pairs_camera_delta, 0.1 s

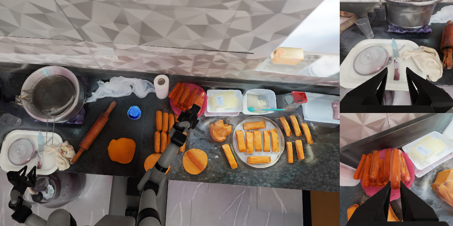R 119 -8 1208, 30 -54 79, 87 49 0, 20. L -736 290 1157, 3 -73 68, 100 4 0, 44. Camera 1289, 0 -19 -98

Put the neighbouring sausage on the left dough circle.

R: position x=-4 y=-5 z=-4 rotation rx=+0.2 ry=-0.4 rz=-0.5 grip=-2 | L: position x=+0 y=+0 z=+0 grip=+1
